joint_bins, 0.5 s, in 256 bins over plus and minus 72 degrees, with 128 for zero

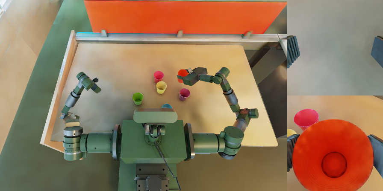R joints 149 -50 -118 -111 68 85 10, 523 -240 182, 59 49 -64, 64 -77 0, 77. L joints -121 -64 117 -129 -37 123 -3, 471 399 89, 30 -2 -95, -66 -73 -19, 86. Camera -179 43 1197, 46 0 -89, 0 -100 1

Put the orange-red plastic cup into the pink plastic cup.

139 98 116 163 130 123 99 192 128 128 128 128 128 128 128 252
